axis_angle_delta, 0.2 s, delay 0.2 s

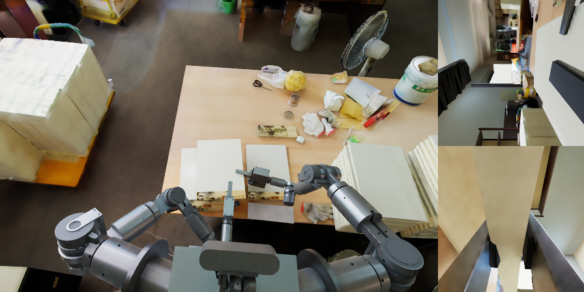R 525 -31 143, 20 98 -2, 0 2 100, 14. L 383 14 264, 100 -2 -1, -1 0 -100, 73. Camera -85 42 1425, 52 3 -85, 7 -100 1

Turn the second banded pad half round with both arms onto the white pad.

right position: 4.7 -4.8 4.4; rotation: 0.93 0.01 -0.37 0.9; gripper: 0.0
left position: 0.0 -0.1 0.1; rotation: -0.14 -0.78 -0.62 0.2; gripper: 7.2
